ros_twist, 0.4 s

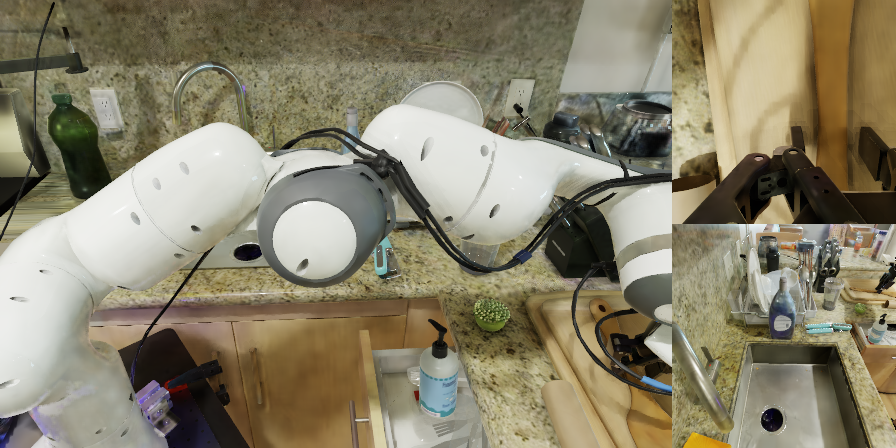R 677 -421 52, 25 23 -94, 67 -74 -1, 46. Camera 36 -480 612, 52 66 -54, 78 -62 0

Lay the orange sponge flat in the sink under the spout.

twist: {linear: {x: -0.009, y: 0.007, z: 0.053}, angular: {x: 0.00, y: 0.00, z: 0.01}}
gripper: {position: 0.046}
